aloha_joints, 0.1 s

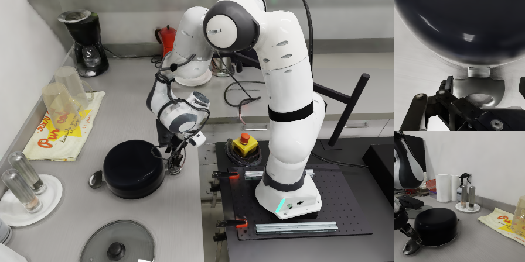R joints -32 24 6 -141 115 168 31, 386 -202 54, 40 7 -91, 18 -98 0, 88. Camera 299 528 929, -3 -72 -70, -100 4 0
[-0.563, 0.419, 0.105, -2.463, 2.006, 2.929, 0.545, 1.00]

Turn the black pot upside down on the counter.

[-0.609, 0.145, 0.173, -2.652, 1.617, 2.948, 0.989, 1.00]
